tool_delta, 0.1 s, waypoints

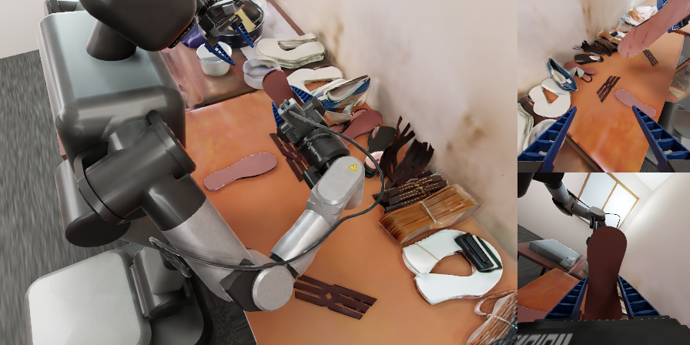R 64 607 674, -43 0 90, 74 -57 35, 55. L -50 656 920, 66 63 -40, -49 -4 -87, 100. Camera 958, 0 80 59, 100 0 0

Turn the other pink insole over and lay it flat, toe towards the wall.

R500499500499499499478 L496498497501499502501
